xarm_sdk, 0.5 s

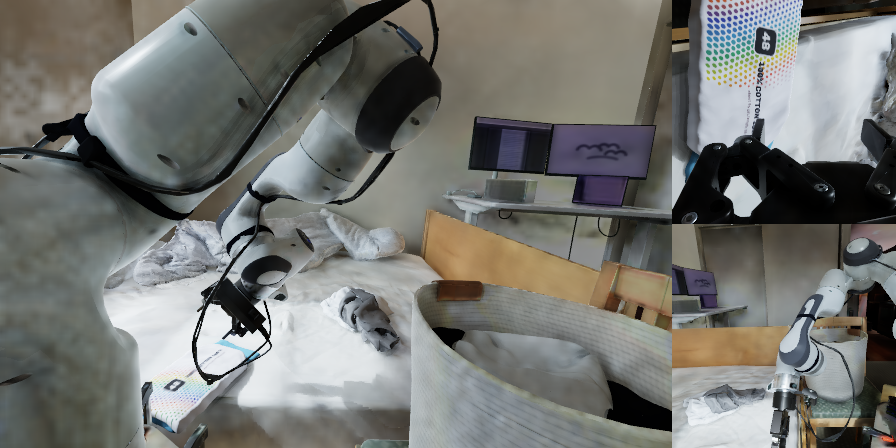R 344 276 161, -25 66 -71, -25 66 70, 89. Camera -73 -303 552, 86 48 -17, 49 -87 5
arm.set_servo_cartesian([344.2, 276.3, 160.7, 135.2, -0.2, -159.3])
arm.set_gripper_position(850)

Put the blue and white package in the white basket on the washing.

arm.set_servo_cartesian([345.4, 271.4, 160.3, 137.9, -0.1, -158.3])
